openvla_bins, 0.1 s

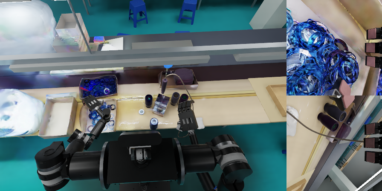R 337 136 1193, -54 -34 77, 53 -85 -1, 76, tips -28 90 163, -11 169 193, -15 193 169, -13 212 140. L -514 94 1572, 16 -46 88, 98 -6 -21, 83, tips -27 -96 160, -5 -182 188, -12 -206 164, -11 -223 134. Camera 1467, -1 -51 -86

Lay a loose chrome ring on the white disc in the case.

128 128 128 128 128 128 165 128 128 128 128 128 128 128 128 128 128 128 128 127 130 131 128 128 128 171 129 128 128 128 128 128 128 128 128 128 128 128
